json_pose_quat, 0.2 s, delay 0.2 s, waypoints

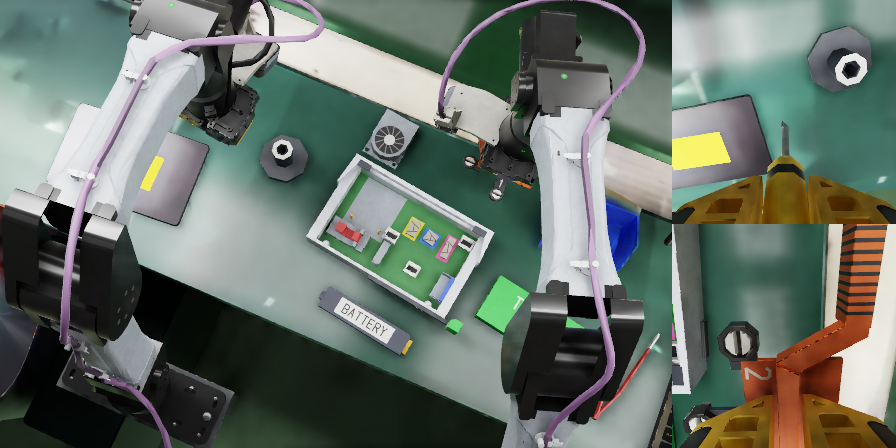R 432 -70 104, 4 9 -100, 100 -2 4, 10. L 322 256 145, 0 -1 -100, -14 -99 1, 19. Camera 57 -7 1064, 22 9 -97, 39 -92 0
{"right": {"position": [0.432, -0.070, 0.104], "rotation": [0.018, -0.714, -0.699, -0.046], "gripper": 0.010}, "left": {"position": [0.322, 0.256, 0.145], "rotation": [0.003, 0.997, -0.071, 0.001], "gripper": 0.019}}

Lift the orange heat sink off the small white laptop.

{"right": {"position": [0.430, -0.068, 0.041], "rotation": [0.034, -0.712, -0.701, -0.029], "gripper": 0.000}, "left": {"rotation": [-0.001, 0.998, -0.069, -0.001], "gripper": 0.005}}
